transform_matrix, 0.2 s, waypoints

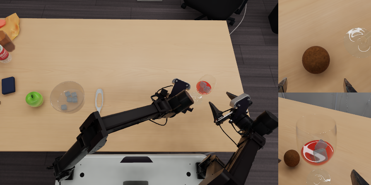R 269 -352 177, 85 46 -24, 48 -88 1, 87. L 312 -185 91, 58 -31 -75, -46 -89 0, 65. Camera -21 -3 904, 40 -1 -91, -1 -100 1
right matrix: 0.207 0.478 0.853 0.269 0.122 -0.878 0.463 -0.352 0.971 0.008 -0.240 0.177; gripper: 0.087
left matrix: 0.667 -0.462 0.584 0.312 -0.345 -0.887 -0.308 -0.185 0.660 0.004 -0.751 0.091; gripper: 0.065

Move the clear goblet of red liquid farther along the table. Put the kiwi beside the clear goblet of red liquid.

right gripper: 0.088
left matrix: 0.679 -0.453 0.578 0.307 -0.343 -0.892 -0.295 -0.180 0.649 0.002 -0.761 0.092; gripper: 0.066
